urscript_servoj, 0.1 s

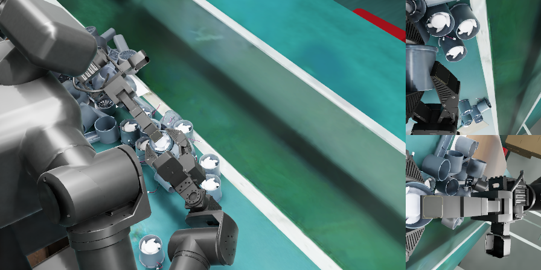R joints 11 -33 26 -113 3 -18 43, 305 53 150, 19 97 -18, 90 -10 43, 54. L joints -37 80 -66 -127 108 26 -7, 308 65 151, 14 -86 -50, -42 -51 75, 55. Camera -176 -736 1137, 42 54 -72, 79 -61 0
servoj([0.1931, -0.5720, 0.4477, -1.9654, 0.0533, -0.3108, 0.7569]) # right
rq_move(127) # right
servoj([-0.6415, 1.3891, -1.1440, -2.2246, 1.8857, 0.4529, -0.1273]) # left
rq_move(124) # left

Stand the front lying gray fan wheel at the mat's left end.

rq_move(160) # right
servoj([-0.6425, 1.3903, -1.1434, -2.2261, 1.8877, 0.4531, -0.1265]) # left
rq_move(66) # left
